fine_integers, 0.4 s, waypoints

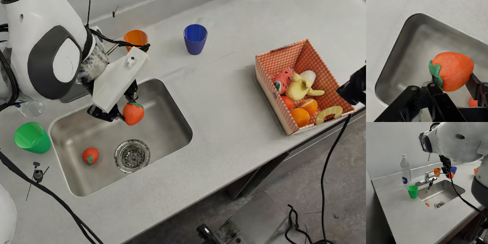R 540 -107 155, -24 -19 -95, -29 95 -12, 42. Camera 197 -2 769, 34 -28 -90, -63 -78 0
54029,-10734,15496,3946,-28392,2273,4217

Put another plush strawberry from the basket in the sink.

55676,-1479,1467,7046,-30525,-3244,358
